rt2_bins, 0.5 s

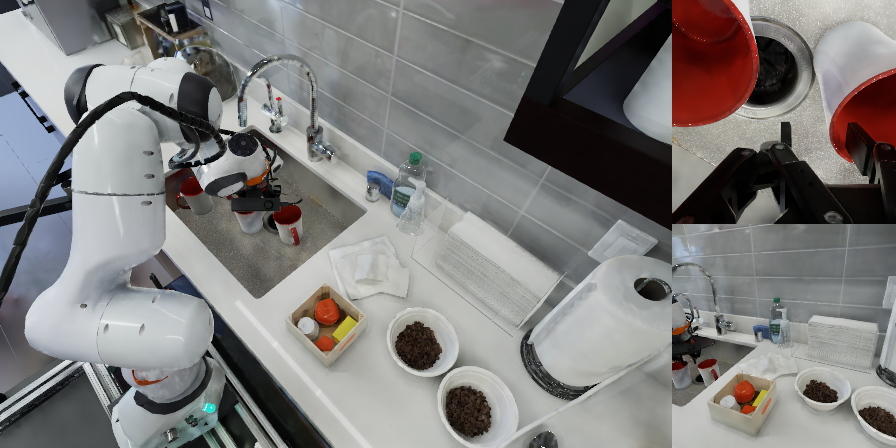R 451 390 104, 16 24 -96, -75 66 4, 46. Camera 76 -370 1047, 41 45 -79, 74 -68 0

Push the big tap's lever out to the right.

0 178 87 190 164 123 116 123
